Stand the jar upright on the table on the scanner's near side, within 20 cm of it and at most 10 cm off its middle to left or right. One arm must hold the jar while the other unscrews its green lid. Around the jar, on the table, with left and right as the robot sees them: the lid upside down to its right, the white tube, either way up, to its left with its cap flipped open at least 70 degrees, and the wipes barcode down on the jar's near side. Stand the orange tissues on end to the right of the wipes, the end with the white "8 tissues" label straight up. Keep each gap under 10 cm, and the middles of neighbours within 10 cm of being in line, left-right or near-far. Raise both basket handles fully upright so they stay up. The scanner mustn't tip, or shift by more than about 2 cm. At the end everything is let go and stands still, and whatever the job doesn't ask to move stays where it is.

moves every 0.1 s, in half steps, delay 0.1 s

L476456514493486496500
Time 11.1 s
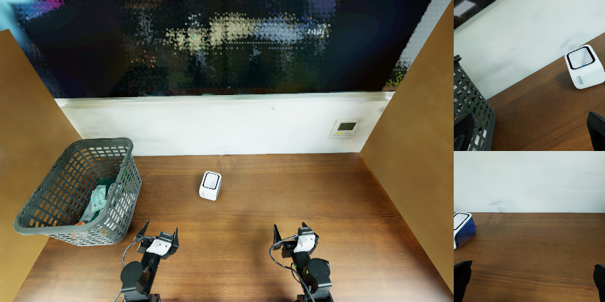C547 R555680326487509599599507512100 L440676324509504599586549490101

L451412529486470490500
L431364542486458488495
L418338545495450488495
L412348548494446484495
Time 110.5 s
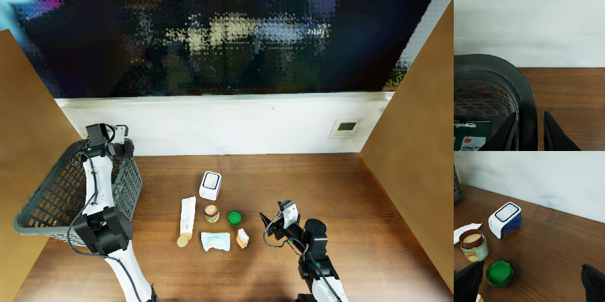C547 R538673338448522583585502553079 L392654401499564577600499502024

L501500488
L501500488
L501500488
L501494490
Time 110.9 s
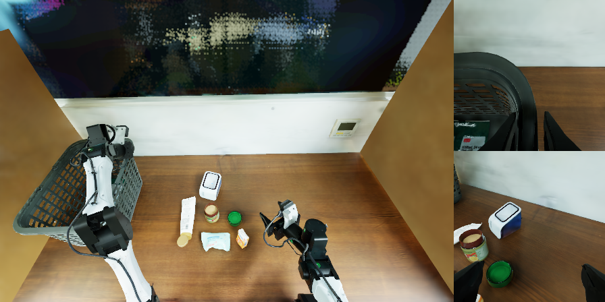C547 R538673338448522583585502553079 L392655400499564577600499502024

L498492491
L497494495
L497498497
L497502497
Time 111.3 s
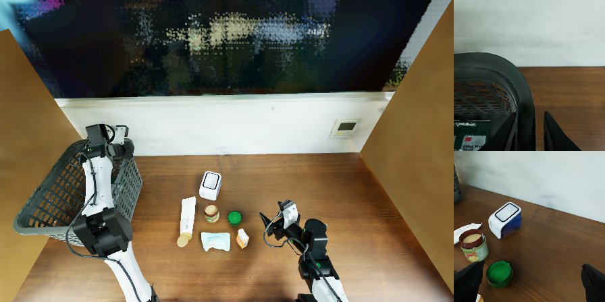C547 R538673338448522583585502553079 L392653400499564577600500501024

L497504497
L497504497
hold
hold
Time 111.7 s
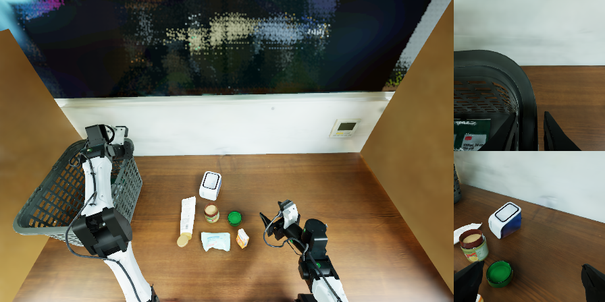C547 R538673338448522583585502553079 L392654399499564577600500502024

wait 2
L502498500500500500495
L502498500500500500495
L500500500500500500490
L500500500500500500490
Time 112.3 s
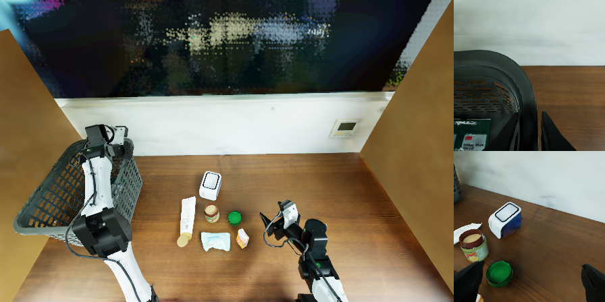C547 R538673338448522583585502553079 L392654399499564577600500502018

L502500500500500500492
L502498500500500500495
L502500500500500500495
L500498500500498500495
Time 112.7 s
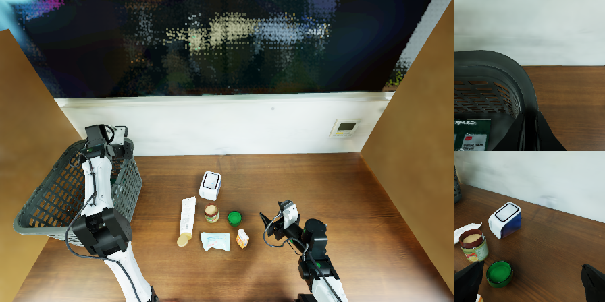C547 R538673338448522583585502553079 L392654399499564577600500502011

L500500500500498500505
hold
hold
hold
